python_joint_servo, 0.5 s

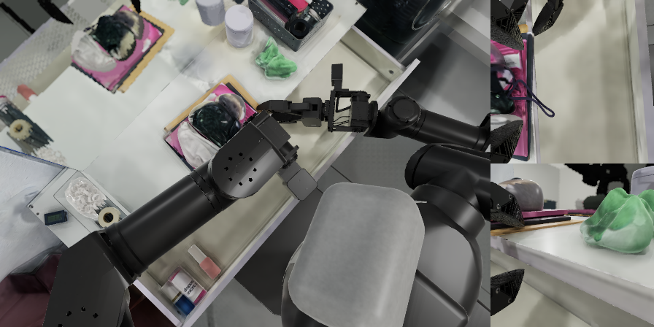R joints 41 -41 -13 -131 -125 16 -9, 381 -201 -22, 78 54 -31, -25 -19 -95, 58. L joints 73 165 80 -117 -2 8 -81, 327 -83 60, 18 -2 -98, 10 100 0, 92. Camera 227 43 792, 11 -13 -99, -75 -66 0
right.servo_j([0.717, -0.723, -0.222, -2.283, -2.178, 0.284, -0.161])
right.gripper.move(0.058)
left.servo_j([1.280, 2.881, 1.400, -2.044, -0.037, 0.147, -1.409])
left.gripper.move(0.092)

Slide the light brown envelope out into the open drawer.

right.servo_j([0.827, -0.711, -0.263, -2.305, -2.156, 0.300, -0.147])
right.gripper.move(0.055)
left.servo_j([1.312, 2.872, 1.405, -2.098, -0.071, 0.173, -1.420])
